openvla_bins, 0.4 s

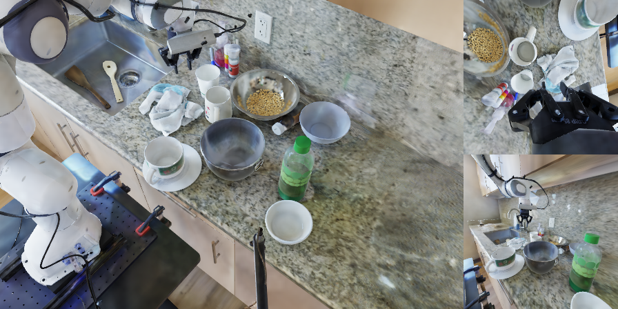R -158 -280 1214, -3 57 82, -91 32 -26, 42. Camera 1181, -1 -59 -81

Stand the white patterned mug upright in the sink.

169 167 135 122 129 126 120
